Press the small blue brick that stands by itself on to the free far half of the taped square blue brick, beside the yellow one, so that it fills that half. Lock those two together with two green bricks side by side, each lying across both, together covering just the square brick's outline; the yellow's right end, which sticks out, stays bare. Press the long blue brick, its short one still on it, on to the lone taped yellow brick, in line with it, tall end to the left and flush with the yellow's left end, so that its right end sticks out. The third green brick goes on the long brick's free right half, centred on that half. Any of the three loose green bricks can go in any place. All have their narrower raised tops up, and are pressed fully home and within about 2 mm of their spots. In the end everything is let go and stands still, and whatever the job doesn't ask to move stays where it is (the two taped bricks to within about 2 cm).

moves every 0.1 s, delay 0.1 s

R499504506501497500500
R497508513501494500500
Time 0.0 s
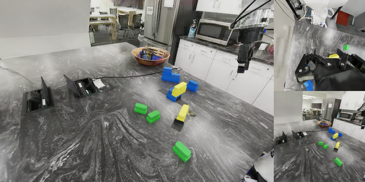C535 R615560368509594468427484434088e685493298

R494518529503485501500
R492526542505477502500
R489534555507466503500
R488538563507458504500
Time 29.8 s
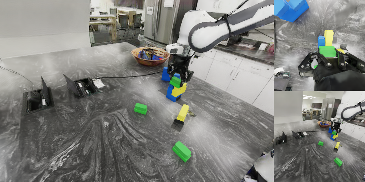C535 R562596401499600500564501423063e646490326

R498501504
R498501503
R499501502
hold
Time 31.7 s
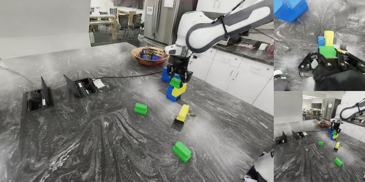C535 R562598402501600499564498423063e644491327

R499513501
R499516500
R500518499
R501520498
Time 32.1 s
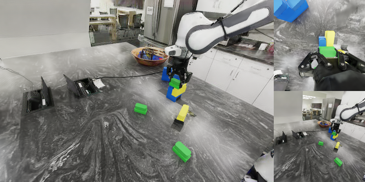C535 R562599402501600499564499423063e644491327

R501518498
R501514499
R500509500
R498504501
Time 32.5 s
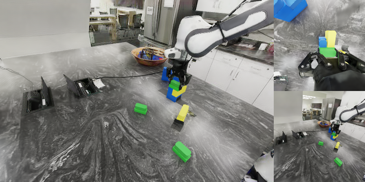C535 R562602402501600499564499423063e643491328

R498502501
R498501501
R498501501
R498501501
R498501501
R498502501
R500502500
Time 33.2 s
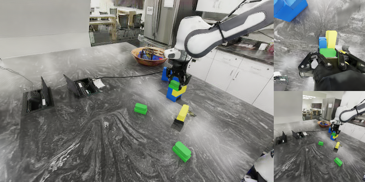C535 R562603403501600500564499423063e643491328

R500502499
hold
hold
hold
R501500499500500500525
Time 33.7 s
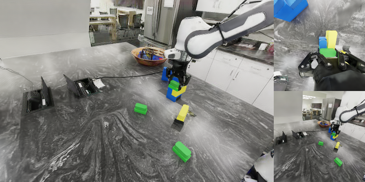C535 R561603403500600500564500423063e643491328

R501500499500500500525
R501492499500500500525
R501483499500500500519
R495466495500499500510
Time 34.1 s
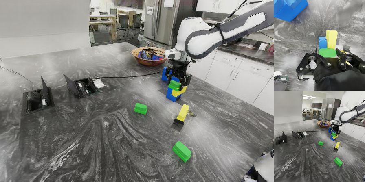C535 R561603403500600500564501423083e644491328

R490452492
R474457481499495498500
R460467472499491498500
R443491462499485497500
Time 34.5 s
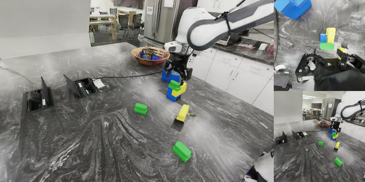C535 R557593400497600501566503425088e645491326

R433511457499480496500
R427524457499476496500
R424531460499475496500
R427531467499477497500
